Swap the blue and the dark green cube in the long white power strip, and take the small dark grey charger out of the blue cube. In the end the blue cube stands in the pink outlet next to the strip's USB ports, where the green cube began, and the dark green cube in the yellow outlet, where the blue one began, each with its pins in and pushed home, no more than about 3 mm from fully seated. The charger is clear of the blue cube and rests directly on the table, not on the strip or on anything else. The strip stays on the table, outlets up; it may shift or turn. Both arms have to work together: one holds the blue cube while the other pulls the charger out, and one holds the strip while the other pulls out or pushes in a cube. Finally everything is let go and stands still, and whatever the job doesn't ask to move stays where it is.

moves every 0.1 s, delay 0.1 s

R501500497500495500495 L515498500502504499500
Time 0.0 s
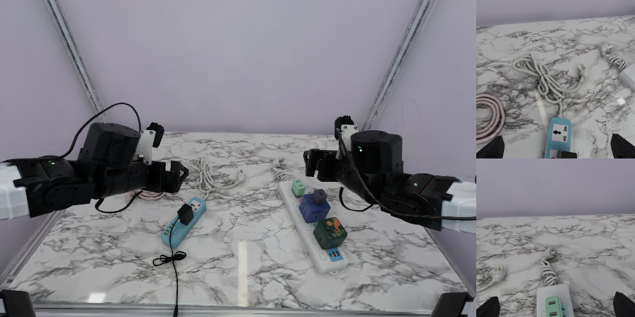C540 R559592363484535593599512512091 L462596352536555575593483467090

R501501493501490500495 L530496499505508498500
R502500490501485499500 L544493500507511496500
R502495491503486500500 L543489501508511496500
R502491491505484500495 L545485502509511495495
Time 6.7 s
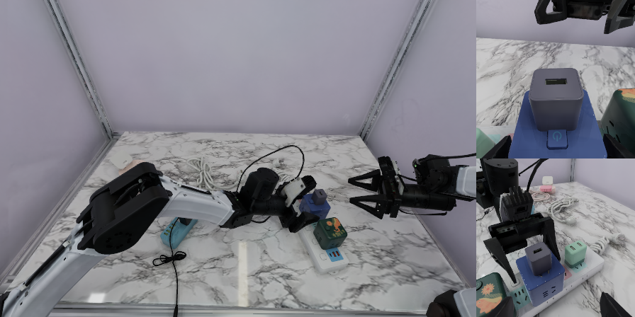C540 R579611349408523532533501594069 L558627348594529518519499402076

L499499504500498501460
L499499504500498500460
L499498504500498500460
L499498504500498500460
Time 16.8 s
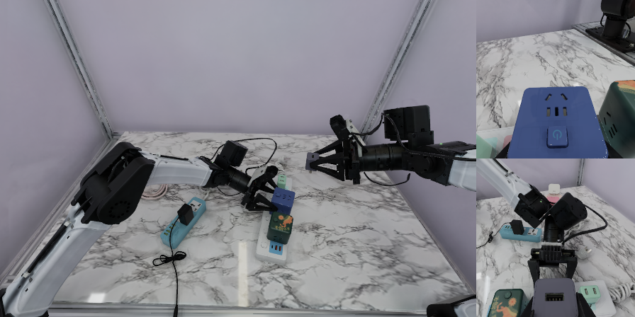C540 R548588351411534529531500595029 L536628353590529466465499406059

L496532493492497511490
L496532493492497511490
R508505496498500494490 L498517497496496507490
R517510492495499488490 L500503500500496502490
R520512490494498486490 L501496502502496501490
R522507493496498485490 L503482506506496497490
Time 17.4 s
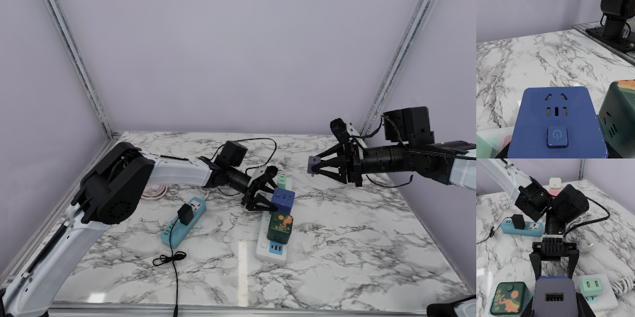C540 R552589350413540528531501595029 L535628353590528466465500406059

R522507494496498485490 L506468509509497493490
R520508496496499486490 L506462510511496492490
R522510498495499484490 L506463510511496492518
R524511498495499483490 L506463510510497492518
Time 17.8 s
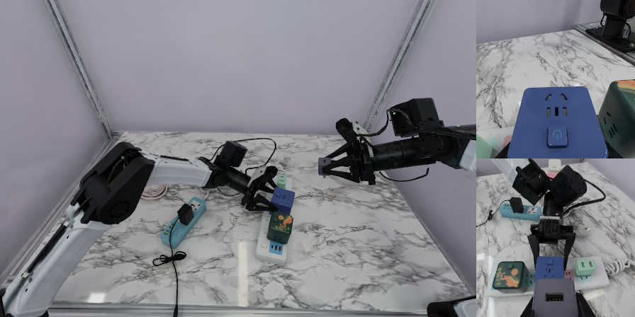C540 R557590349417550526530500595029 L535628353590528466465501406059

R524511500495499483490 L493456514510497492518
R523512499495499483490 L482446520511496492500
R520513497495498484490 L472439522511497491500
R514510497496498488490 L478433523512497490500
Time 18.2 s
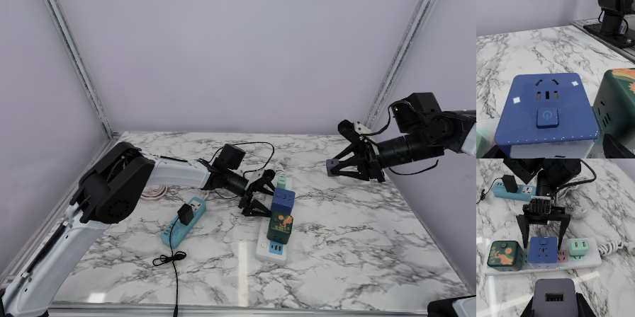C540 R563592350424560525530498595029 L532631353589530465465497406077

R510506497497498492490 L490430520514497488500
R513508499496499490490 L493428516515490488500
R517510502496499487490 L489429515514482490500
R522514505495499483490 L481427512513474490500
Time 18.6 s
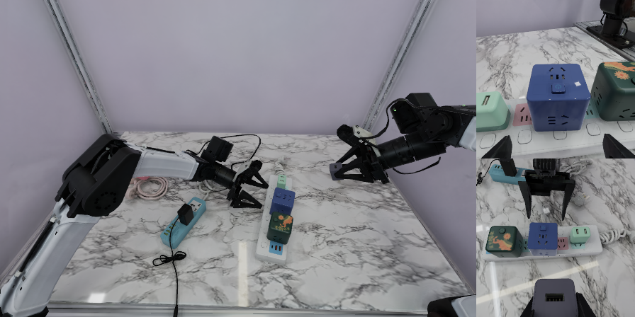C540 R566595351430567522528498596029 L523627355590530469469495405077

R518512502496499486490 L491423521516477489500
R512508499496499490490 L501425525518482487500
R507503496497499494490 L510432529518487487500
R511506499497499491490 L497440522514481489500
